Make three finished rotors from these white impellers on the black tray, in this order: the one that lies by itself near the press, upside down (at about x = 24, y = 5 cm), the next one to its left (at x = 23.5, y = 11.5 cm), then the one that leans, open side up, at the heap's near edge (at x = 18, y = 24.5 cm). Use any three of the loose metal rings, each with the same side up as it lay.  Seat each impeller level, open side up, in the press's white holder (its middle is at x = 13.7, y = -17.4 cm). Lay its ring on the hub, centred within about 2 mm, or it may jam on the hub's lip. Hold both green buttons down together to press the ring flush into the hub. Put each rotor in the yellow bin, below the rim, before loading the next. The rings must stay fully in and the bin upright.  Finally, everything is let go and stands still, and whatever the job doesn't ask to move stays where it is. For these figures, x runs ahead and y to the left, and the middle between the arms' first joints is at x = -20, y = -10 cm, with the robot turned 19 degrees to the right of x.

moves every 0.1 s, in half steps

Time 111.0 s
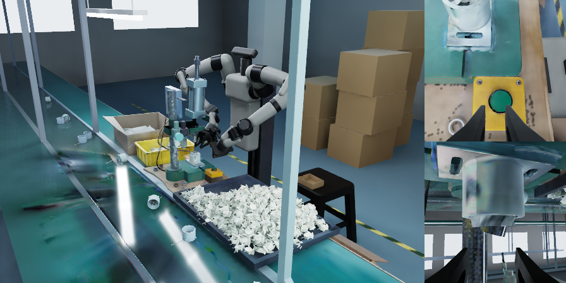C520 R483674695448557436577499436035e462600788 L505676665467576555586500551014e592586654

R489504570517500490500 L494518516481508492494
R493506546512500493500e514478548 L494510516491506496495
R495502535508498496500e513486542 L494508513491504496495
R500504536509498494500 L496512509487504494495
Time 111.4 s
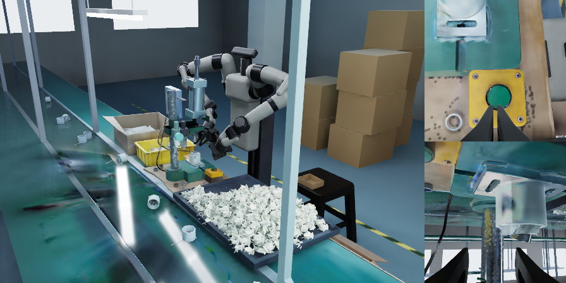C520 R482675705452565441577500437035e465593798 L505680666472583549587500549001e591586653

R497504537509500494500 L496510514487506494500
R498504532508500496500 L493506514491506496500
R498504528508498496500 L493504510492504497500
R498502521505498496500 L495506511494504498500
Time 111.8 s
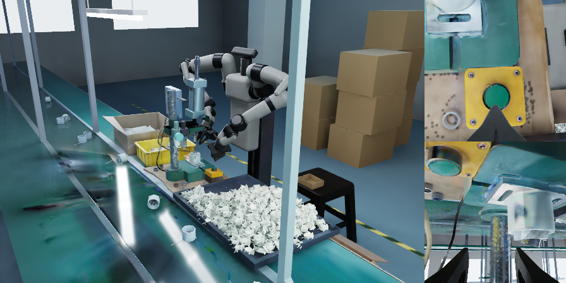C520 R481675710454569444578500437035e467590803 L505682667477587544588500547000e590586653

R498502513 L496504509
R502504508 L495504511496504499500
R503502502 L496506509492504497500
L496506514491506496500
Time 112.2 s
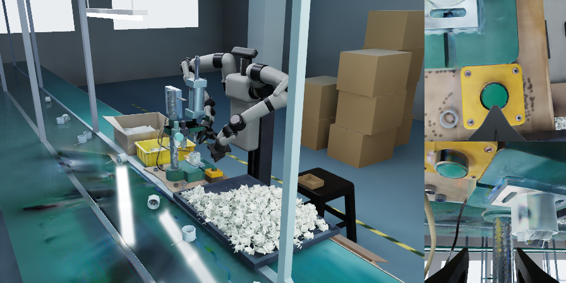C520 R481675712454569444578500437035e468589804 L505683667479589540589500546000e589587653

L494506513491506496500
L494506513491504496500
L495504511
L493498510
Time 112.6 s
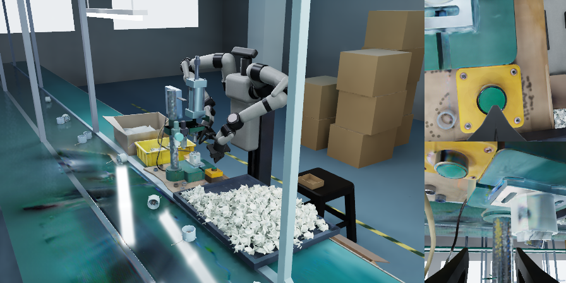C520 R481675712455569444578500437035e468589804 L505685668483592536589499545000e588588652

L494498506
L494498506
L494498506
L495498504
L497498505
